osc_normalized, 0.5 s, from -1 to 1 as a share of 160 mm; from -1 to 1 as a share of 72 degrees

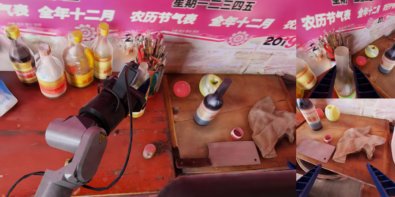R 242 -409 94, 76 32 -57, 36 -93 -4, 102. L 464 92 204, 76 -60 -25, -62 -78 -1, 34. Camera 9 218 825, 52 -19 -83, -10 -98 16

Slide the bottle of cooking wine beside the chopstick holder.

[0.000, 0.000, 0.000, 0.000, 0.000, 0.000, -1.00, -0.019, -0.026, -0.046, 0.000, 0.005, -0.008, -0.09]
